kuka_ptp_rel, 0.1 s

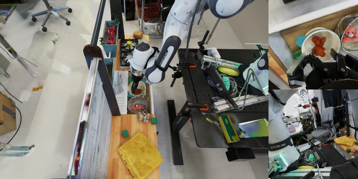R joints -14 72 5 -94 -4 170 6, 611 -73 -34, 10 7 -99, 24 97 9, 60. Camera 589 478 815, 3 -54 -84, -100 -5 0

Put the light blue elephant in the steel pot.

PTP_REL {A1 -0.53, A2 -4.03, A3 0.35, A4 -3.11, A5 -0.24, A6 -0.56, A7 -0.68}
GRIP(60.5)
